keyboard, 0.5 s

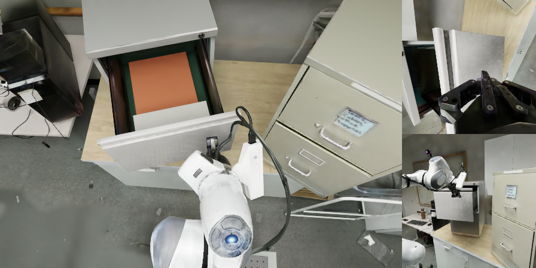R 20 708 236, -6 74 68, 10 68 -73, 0. Camera 1299, -1 93 37, 100 1 0

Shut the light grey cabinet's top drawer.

> a43 f5 w23 i1 q3
